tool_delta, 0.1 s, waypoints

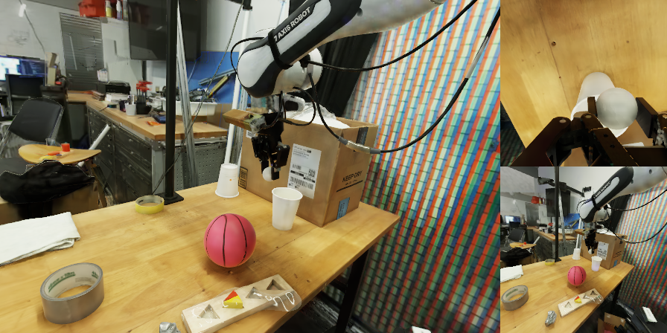R 78 229 682, 14 99 6, -53 3 85, 39. Camera 404, 3 30 95, 99 -10 0

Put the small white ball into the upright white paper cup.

R454505517496498499499
